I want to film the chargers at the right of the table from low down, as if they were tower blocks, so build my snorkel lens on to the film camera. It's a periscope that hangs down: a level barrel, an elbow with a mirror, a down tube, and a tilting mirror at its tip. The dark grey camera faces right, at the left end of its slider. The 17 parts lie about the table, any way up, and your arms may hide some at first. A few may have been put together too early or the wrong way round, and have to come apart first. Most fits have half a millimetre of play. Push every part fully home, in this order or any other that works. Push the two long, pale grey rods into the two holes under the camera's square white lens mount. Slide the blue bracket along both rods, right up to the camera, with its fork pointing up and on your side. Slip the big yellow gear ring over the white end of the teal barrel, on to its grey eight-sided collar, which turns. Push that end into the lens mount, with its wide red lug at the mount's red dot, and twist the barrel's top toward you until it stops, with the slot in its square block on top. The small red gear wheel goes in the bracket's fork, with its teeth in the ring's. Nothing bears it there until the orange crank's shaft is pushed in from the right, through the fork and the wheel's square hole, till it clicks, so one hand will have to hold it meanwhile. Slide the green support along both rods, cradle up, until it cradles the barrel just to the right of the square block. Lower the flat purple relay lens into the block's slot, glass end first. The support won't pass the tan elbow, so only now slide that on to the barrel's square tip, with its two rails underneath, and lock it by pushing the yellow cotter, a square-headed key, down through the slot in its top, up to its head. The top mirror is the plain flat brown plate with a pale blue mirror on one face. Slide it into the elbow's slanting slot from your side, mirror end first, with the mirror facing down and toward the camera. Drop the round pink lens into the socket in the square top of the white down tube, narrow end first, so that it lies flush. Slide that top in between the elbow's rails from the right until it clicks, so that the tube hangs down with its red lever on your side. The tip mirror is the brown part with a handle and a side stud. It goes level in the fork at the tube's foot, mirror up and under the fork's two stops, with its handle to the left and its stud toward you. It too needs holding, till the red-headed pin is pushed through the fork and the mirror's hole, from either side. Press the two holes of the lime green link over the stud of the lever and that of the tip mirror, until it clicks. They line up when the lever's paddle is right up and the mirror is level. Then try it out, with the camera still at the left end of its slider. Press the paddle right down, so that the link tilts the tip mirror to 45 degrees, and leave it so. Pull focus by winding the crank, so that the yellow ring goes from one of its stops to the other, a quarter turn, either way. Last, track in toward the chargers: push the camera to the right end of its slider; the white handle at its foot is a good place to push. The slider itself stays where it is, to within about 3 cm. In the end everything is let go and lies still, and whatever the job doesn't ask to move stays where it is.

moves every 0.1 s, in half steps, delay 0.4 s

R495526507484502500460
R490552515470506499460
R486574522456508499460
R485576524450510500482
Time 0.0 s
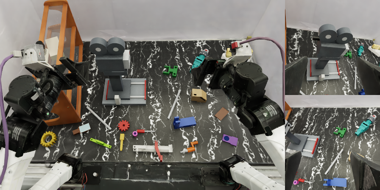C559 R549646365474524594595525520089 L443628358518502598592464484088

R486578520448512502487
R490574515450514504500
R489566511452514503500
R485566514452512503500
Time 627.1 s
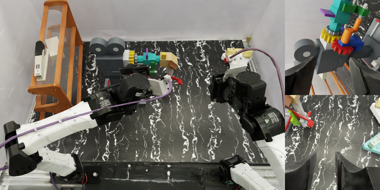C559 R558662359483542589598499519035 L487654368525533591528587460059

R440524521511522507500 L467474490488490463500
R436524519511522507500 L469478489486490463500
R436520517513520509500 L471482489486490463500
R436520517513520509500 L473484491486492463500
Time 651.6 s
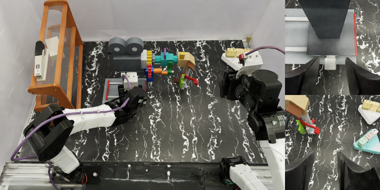C559 R568657359489538592599500512041 L481711379500548588600498501045

L493516493494502505500
L495514494
L495510494
L496506496
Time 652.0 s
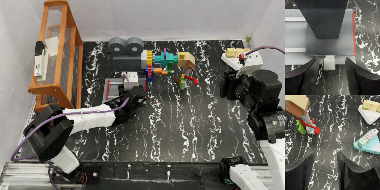C559 R568657359489538592599500512041 L481711379502548588600498499045

L496502496
hold
hold
hold
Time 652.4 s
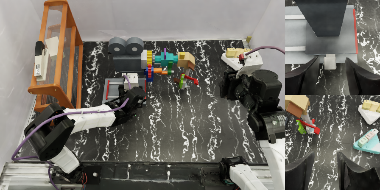C559 R568657359489538592599500512041 L481713378502550587600499498045

hold
hold
hold
hold
L500496502502500498460
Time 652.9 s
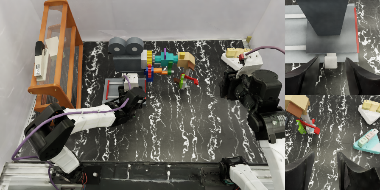C559 R568657359489538592599500512041 L481713378502550586600500498045

L500496502502500498460
L502496502502500498470
L500496502502500500481
L500496502502500500481
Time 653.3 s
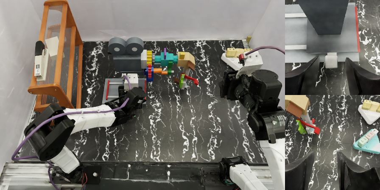C559 R568657359489538592599500512041 L481713378501551586600500498038

L500496502502500500481
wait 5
L470504499501492510490
L439510499500486518490
L437510499500486520490
L409516496497478530490
L381522493497472541490
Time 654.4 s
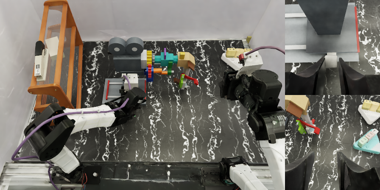C559 R568657359489538592599500512041 L481713378502551586600500498020

L382522493495472541490
L379522494494472539490
L378522492492472537490
L374522492492474537490
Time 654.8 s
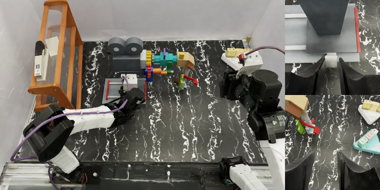C559 R568657359489538592599500512041 L480713378502549587600499498020

L370522491492472537490
L370522491492472537490
L370522491492472535490
L372522490492472535490
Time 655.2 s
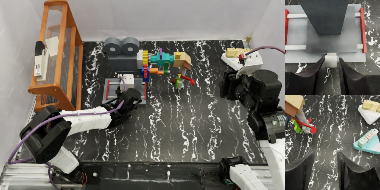C559 R568657359489538592599500512041 L476713378501549587600500499020

L372522490492472535490
L384522489492472535490
L386522489492472535490
L390522488492472533490
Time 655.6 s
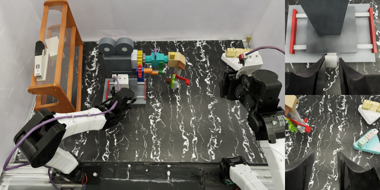C559 R568657359489538592599500512041 L471713378501549587600500499020

L388522489492472533490
L390522488492472533490
L390522488492472533490
L392520488492472533490
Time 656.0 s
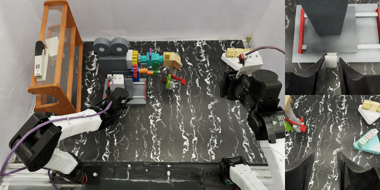C559 R568657359489538592599500512041 L466713378500549587600500500020

L394522488492472533490
L396522488490472533490
L396520488490470533490
L396520488490470533490
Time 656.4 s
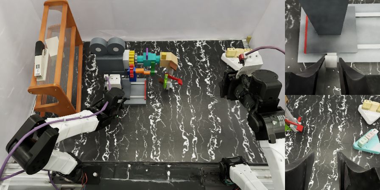C559 R568657359489538592599500512041 L463713378501549587600500499020

L396522488490470533490
L396520488490470535490
L396520488490468535490
L396522488490468535490
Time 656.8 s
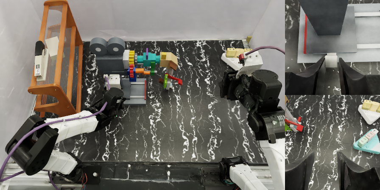C559 R568657359489538592599500512041 L463713378502549587600499498020

L396520488492468535490
R489512505498506516493 L422516491493478525522
R479524510497510530493 L451508493496486517522
R470534516497514545495 L479504496497494508520
R466542520496516551500 L524496501500506496500
R464538524498520555500 L524496501500506496500
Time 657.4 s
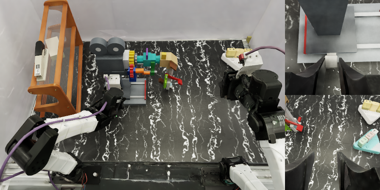C559 R568657359489538592599500512040 L463713378502549587600499498020

R464528524502522556500 L520496502500504496500
R465526526503522558500 L519488492500504496500
R466524524505522558500 L520480480500504496500
R471520525505524558500 L519462458
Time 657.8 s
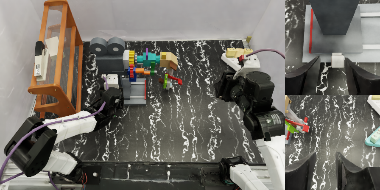C559 R565664361487541590598517506035 L461713378499549587600501500042

R468518524507522558500 L513446438
R476504519507518545500 L506458449
R480502516506516540500 L501450472496496496460
R482500516506516538500 L498444496493494495460
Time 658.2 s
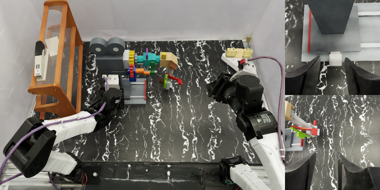C559 R560670363486541590592538497035 L461713377500549587600501499042

R480508516506516538500 L505426509495496492473
R480518516504516538500 L512402517499498488500
R480518516503516540500 L512396517498500486500
R480516518503516540500 L514402515494502487500
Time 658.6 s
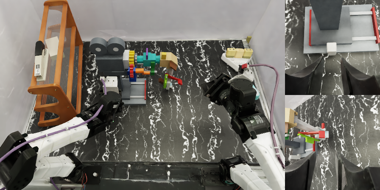C559 R556674366485538591580559489035 L463704370503547588600500497014

R480516518503516540500 L513408513492502487500
R478518519503516540500 L515412512490504487500
R480518516503516540500 L515416512490504487500
R478520519503516542500 L520420514489506489500
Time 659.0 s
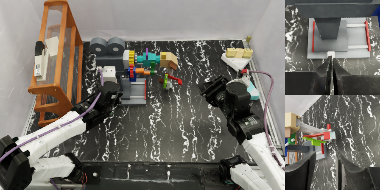C559 R553678367485536592569571484035 L463690373503545589600496498000

R478520521503518544500 L522426516487506491500
R482516518503516540500 L521442512487506491500
R480518518503518544500 L523442511487506493500
R478516521503520548500 L523442511487506493500
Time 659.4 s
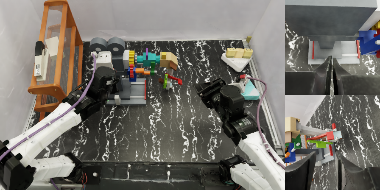C559 R550682369484535592556580479035 L464676376505543590600492498000

R472524521504522552500 L532438515487506495500
R472528521502522556500 L534442514489504495500
R474522523505524558500 L535456510490504499500
R479516525505526560500 L539466506488504501500
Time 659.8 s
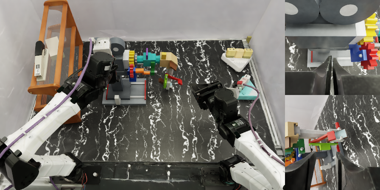C559 R546687371484533593537589474035 L466663380508545589599489497000

R477512525507526562500 L549472505489504507500
R476510523507526562500 L559476503489504513500
R488500515507520547500 L563494503488504519500
R499486510510516533500 L555512502486504522500
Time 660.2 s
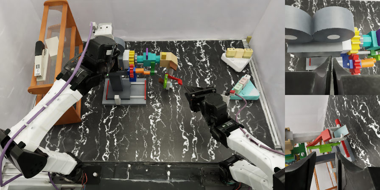C559 R541694374485533593514594468035 L469653384509546588599489496000

R507474505510512521500 L542522499486502522500
R506482501509508511500 L534522496488502521500
R506494497505504506500 L522510496494502515500
R506498495 L514508498497500508500
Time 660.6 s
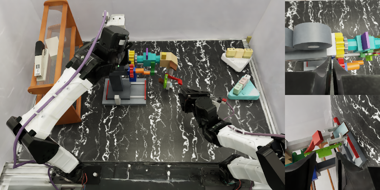C559 R536699376486532594489594467035 L478649386509549587600494493000

R504502496 L504508502
R502500496 L505510506
L505514509
L505520511
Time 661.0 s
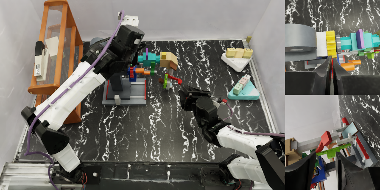C559 R537696377488527595482594471035 L483652386506554584600503492000

L508522513
L507518511
L507508509
L507506509
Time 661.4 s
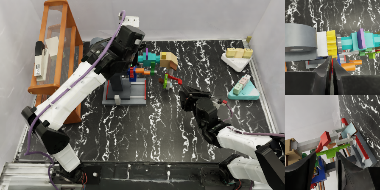C559 R537697377488527596482594471035 L483653387505554584600504492000

L507506507
L507506505
L507508505
L505508506
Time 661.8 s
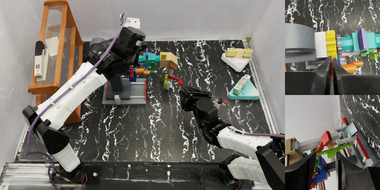C559 R537696377488526596481594472035 L483655387505554584600505492000

L505508506
L504506504
L504504502
L504500500
L504496498
L504496498
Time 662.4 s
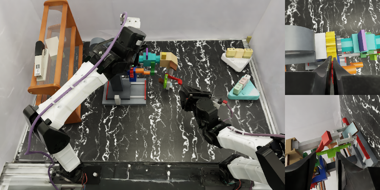C559 R537696377488526596481594472035 L483655388504554584600505492000

L502496498
L502496498
L502496498
L502496498
L500496498
L500496498
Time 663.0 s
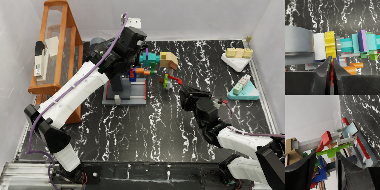C559 R537696377488526596481594472035 L484656388504554584600505492000

L500496498
hold
L500496500
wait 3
L498504504
L497512508
L497516510
L495520513
L493530513496500504500
L493534511494500505500
L493536509495500507500
L495540507493500509500
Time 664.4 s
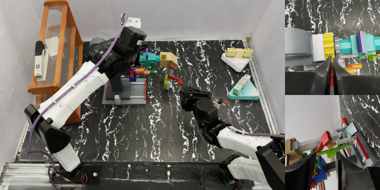C559 R537696377488527596482594472035 L484656389505554584600504491000

L502536504495502507500
L508530503494504505500
L510530503496504504500
L514528502496504502500
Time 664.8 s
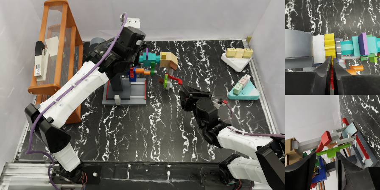C559 R537696377488527596482594472035 L484657390505554584600503492000

L516528502496504502500
L519528504496504502500
L520528502496506502500
L518526502496504502500
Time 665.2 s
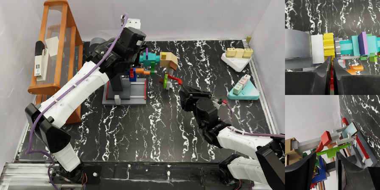C559 R537696377488527596482594472035 L484658390506555583600503491000

L514524500496504502500
L512522499496504502500
L512522499496504502500
L512524499496504502500
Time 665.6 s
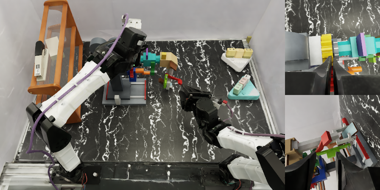C559 R537696377488527596482594472035 L485659390507555583600502491000

L510522499496502504500
L506522499494502505500
L502522498494500505500
L498520498494500505500
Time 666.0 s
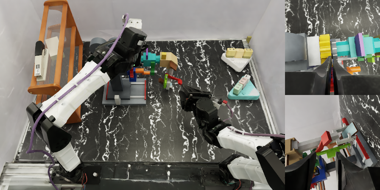C559 R537696377488527596482594472035 L486659390508555583599501490000

L493516495494500505500
L493504495
L492502497
L492502497
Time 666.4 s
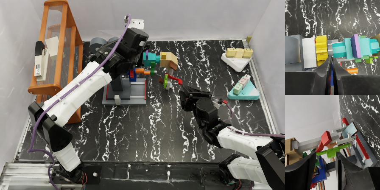C559 R537696377488527596482594472035 L488660391509555583599501489000

L492502497
L492502497
L495486494502496504500
L497470492507492505500
L490458497508492501500
L482448498510492499500
L474452501511494495500
